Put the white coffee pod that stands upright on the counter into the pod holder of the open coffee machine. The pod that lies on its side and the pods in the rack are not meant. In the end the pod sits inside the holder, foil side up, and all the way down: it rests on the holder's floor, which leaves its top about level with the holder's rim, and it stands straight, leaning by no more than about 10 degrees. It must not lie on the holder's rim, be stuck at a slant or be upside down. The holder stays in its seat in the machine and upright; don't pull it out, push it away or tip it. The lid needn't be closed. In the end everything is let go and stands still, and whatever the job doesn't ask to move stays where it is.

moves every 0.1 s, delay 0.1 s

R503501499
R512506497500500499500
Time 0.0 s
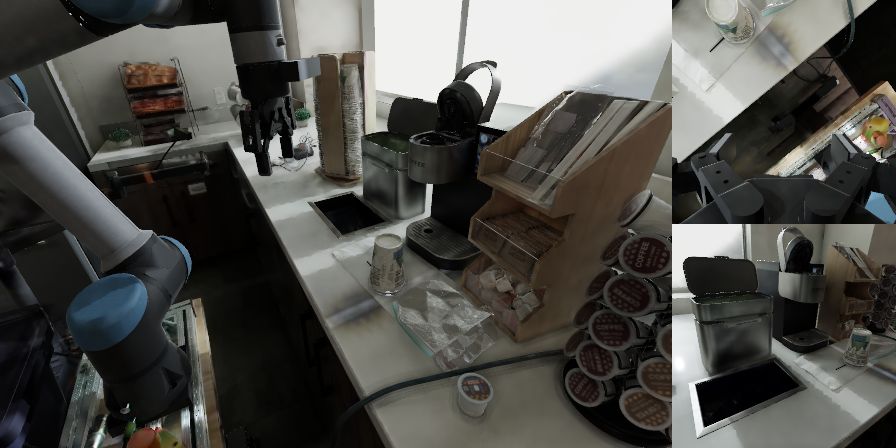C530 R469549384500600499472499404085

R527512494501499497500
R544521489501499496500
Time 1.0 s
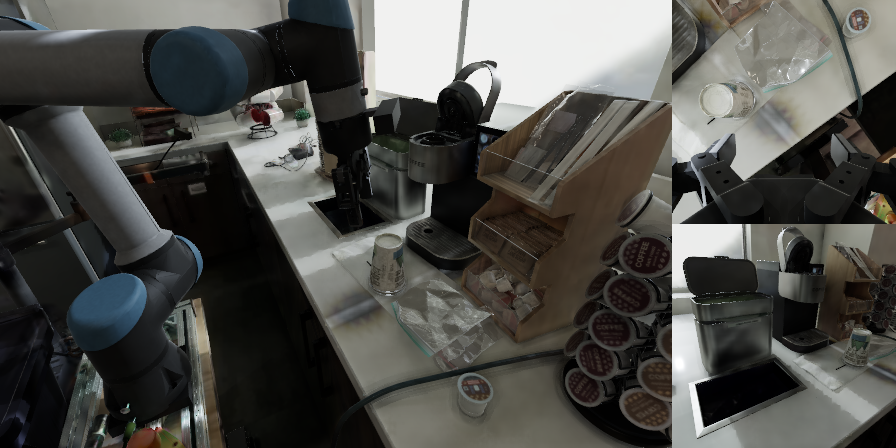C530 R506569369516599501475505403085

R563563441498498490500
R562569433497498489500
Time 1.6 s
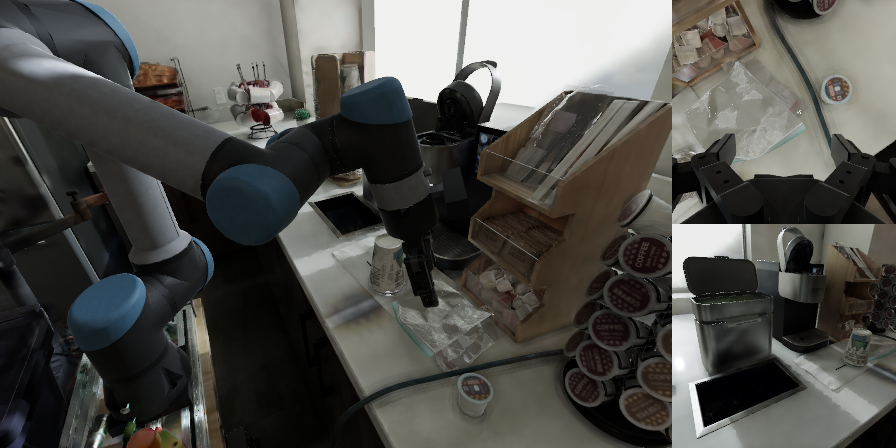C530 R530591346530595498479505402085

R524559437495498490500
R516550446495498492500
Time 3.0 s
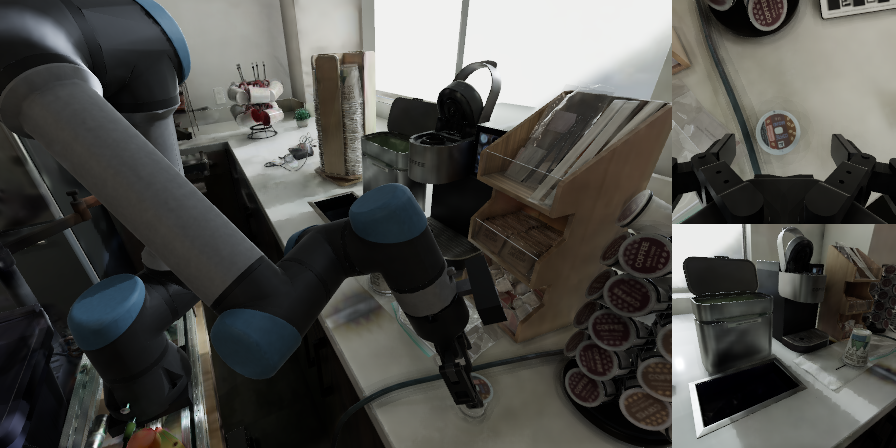C530 R537611324541591492481500402085

hold
hold
R502502501500500500487
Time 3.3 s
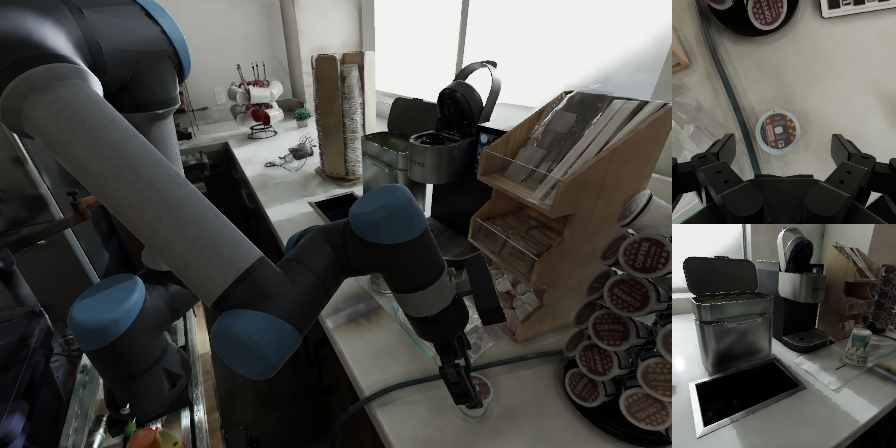C530 R537612324541591492481500402085

R504505501500500500487
R506509502500500500487
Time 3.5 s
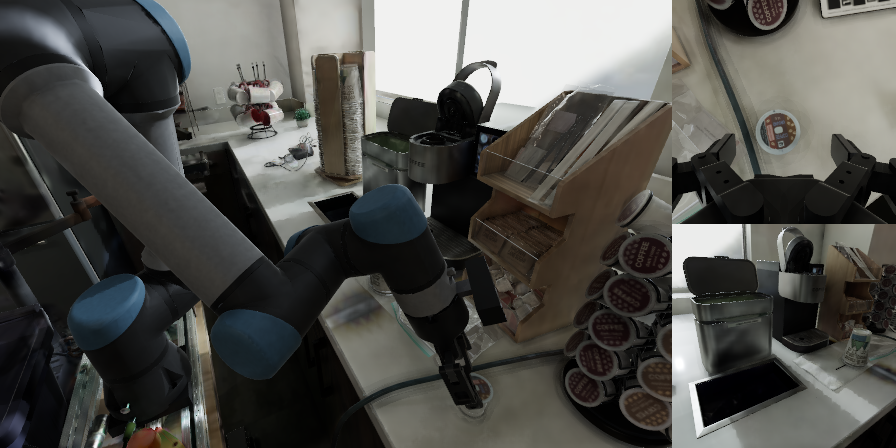C530 R537612324541591492481500402085

R508512502
R510515502500499499494
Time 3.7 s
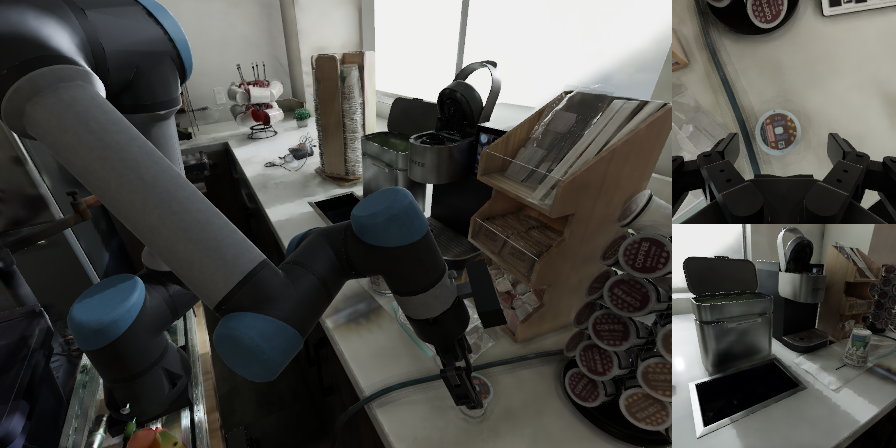C530 R538613324541591492481500402076

R511516502
R510513502
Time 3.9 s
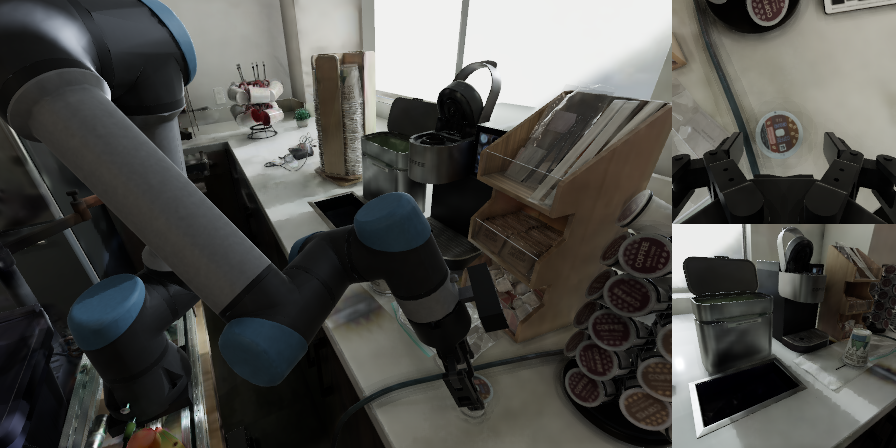C530 R539615324541591492481500402072

R510512501
R509511501
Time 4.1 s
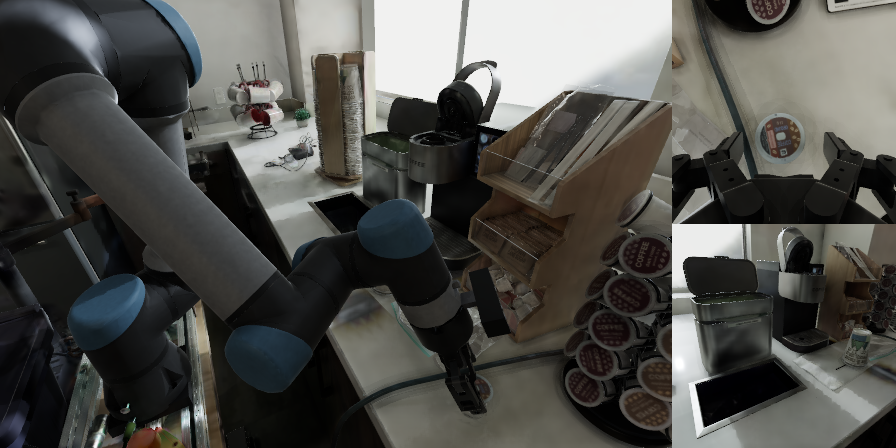C530 R540617324541591492481500402072

R509511501
R508508501
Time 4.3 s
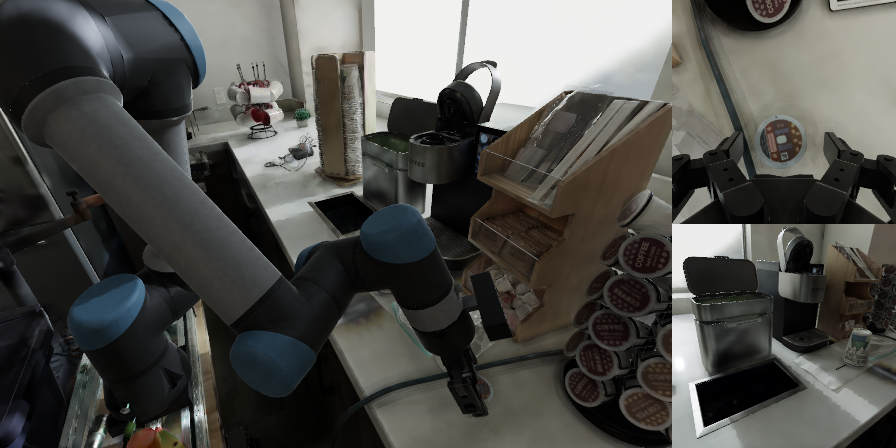C530 R540619324541591492482500402072

R506505501500500500460
R505502501500500500460
